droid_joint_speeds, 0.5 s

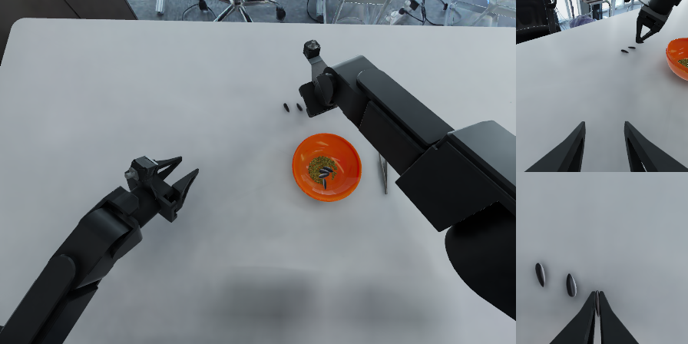R joints -64 9 83 -33 -74 -2 55, 634 -108 23, 25 11 -96, 40 -92 0, 4. L joints 12 -36 -29 101 38 -6 -31, 453 165 100, 72 -51 -47, -58 -81 0, 39. Camera 349 22 552, 21 1 -98, 1 -100 0

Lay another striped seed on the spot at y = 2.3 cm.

[-0.01, -0.01, 0.00, 0.02, 0.00, 0.01, 0.00, 0.97, 0.00, 0.00, 0.00, 0.00, 0.00, 0.00, 0.00, 0.60]
